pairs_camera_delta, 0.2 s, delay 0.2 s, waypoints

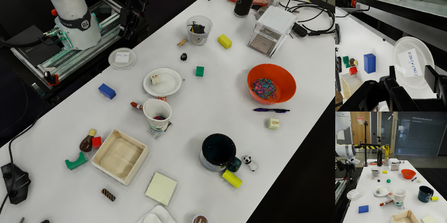R -180 -316 955, -38 90 21, 29 -10 95, 46. Camera 764, -1 -47 -88

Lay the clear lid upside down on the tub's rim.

position x=+3 y=+7 z=+29 rotation rx=-1.3 ry=-0.2 rz=+0.8 grip=-1
